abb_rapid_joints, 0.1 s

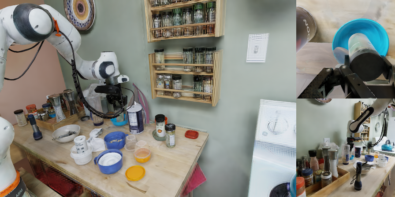R joints 11 25 -1 -109 1 138 3, 637 101 95, 7 1 -100, -9 100 0, 49. Camera -72 -607 516, 77 53 -35, 54 -84 -8
MoveAbsJ [10.5,24.8,-1.5,-108.9,0.9,137.6,3.1], vmax, fine, tool0;
g_MoveTo 48.7;

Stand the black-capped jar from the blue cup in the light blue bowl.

MoveAbsJ [10.4,24.1,-1.4,-110.7,1.0,139.8,2.8], vmax, fine, tool0;
g_MoveTo 9.5;
